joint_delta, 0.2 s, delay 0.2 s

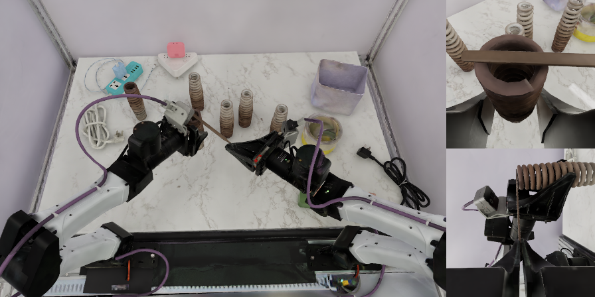R joints 50 58 29 27 0 89, 202 2 267, 63 78 -2, 0 -2 -100, 3. L joints -31 61 30 19 7 2, 300 100 192, 76 -61 -20, -63 -78 -1, 47. Camera -184 15 936, 49 1 -87, 2 -100 -1

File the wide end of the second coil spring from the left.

R386363518348504511497 L504504507473516516455
